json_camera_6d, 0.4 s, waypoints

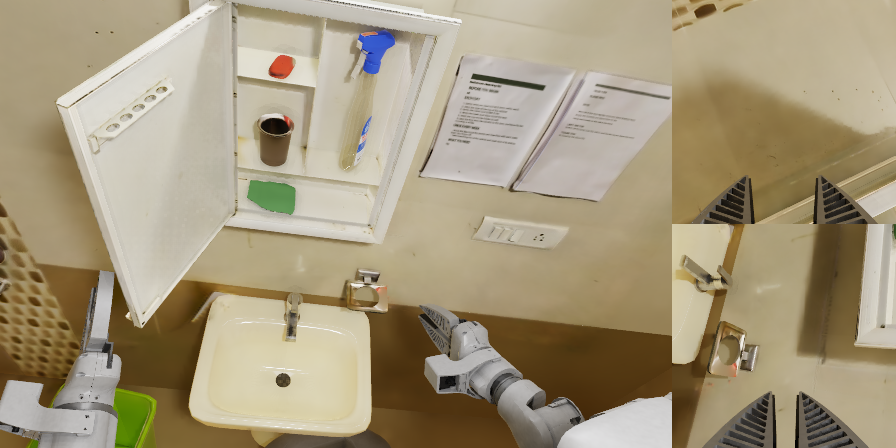R 185 183 970, -35 -33 87, -2 -93 -36, 17. L -359 99 723, -13 -83 55, 54 -52 -66, 49. Camera 1257, 16 -64 -75
{"right": {"position": [0.185, 0.183, 0.970], "rotation": [-0.936, 0.142, -0.321, -0.017, -0.932, -0.363], "gripper": 0.017}, "left": {"position": [-0.359, 0.099, 0.723], "rotation": [-0.833, -0.212, -0.512, 0.539, -0.522, -0.661], "gripper": 0.049}}

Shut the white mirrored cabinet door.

{"right": {"position": [0.185, 0.183, 0.970], "rotation": [-0.936, 0.143, -0.320, -0.019, -0.932, -0.361], "gripper": 0.018}, "left": {"position": [-0.370, 0.070, 0.772], "rotation": [-0.890, -0.075, -0.449, 0.418, -0.524, -0.742], "gripper": 0.051}}
